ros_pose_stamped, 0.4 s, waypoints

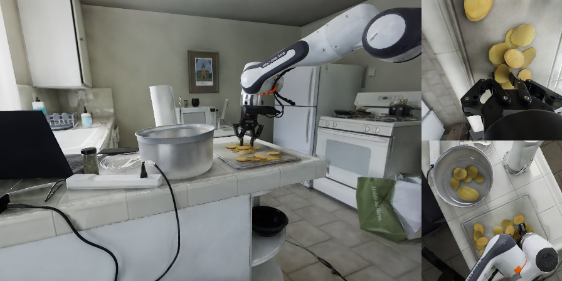R 752 -105 21, 6 7 -100, 58 81 9, 45. Camera 219 692 243, 67 -71 -21, -73 -68 -3
pose: {position: {x: 0.7518, y: -0.1051, z: 0.0207}, orientation: {x: 0.304, y: 0.952, z: 0.042, w: 0.017}}
gripper: {position: 0.0448}

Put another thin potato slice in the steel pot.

pose: {position: {x: 0.7545, y: -0.1067, z: 0.0524}, orientation: {x: 0.300, y: 0.953, z: 0.046, w: 0.015}}
gripper: {position: 0.0351}
